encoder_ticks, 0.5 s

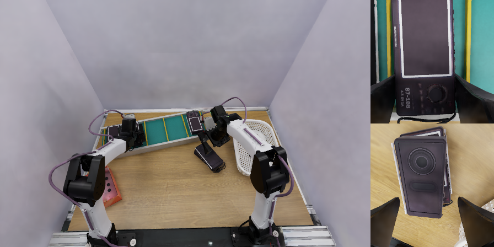R joints 16 112 95 -57 -12 -13, 382 -167 110, 20 28 -94, 51 -85 -14, 86. L joints -10 112 72 -4 -15 -14, 495 259 68, 73 15 -67, 19 -98 -1, 76. Camera -66 -8 887, 62 -3 -78, -5 -100 -1
2225,3321,3125,1404,1916,1905,86,1938,3323,2873,1999,1874,1887,76

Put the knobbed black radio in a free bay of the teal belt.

2225,3321,3125,1404,1916,1905,86,1937,3327,2868,2016,1887,1897,61
